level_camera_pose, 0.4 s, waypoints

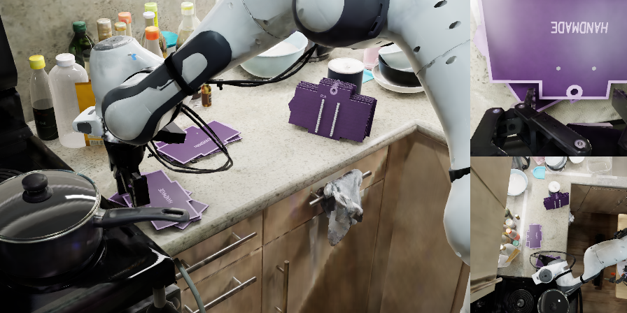R -207 753 1007, 0 100 0, 48 0 -88, 88. Camera 764, 0 54 84, 100 0 0
R448688502500600500548500412088

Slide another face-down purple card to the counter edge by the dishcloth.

R448689501500600500548500412088
